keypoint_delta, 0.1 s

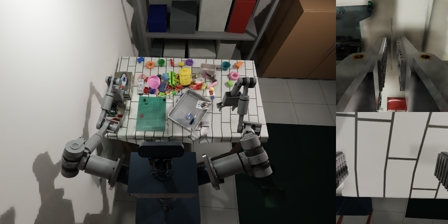R 379 1194 650, 0 100 -1, 100 0 2, 81. L -403 1298 761, 0 100 1, 100 0 -9, 10. Camera 1321, -2 88 47, 100 2 0

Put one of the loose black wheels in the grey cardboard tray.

R500500500 L500500500505500500496500501
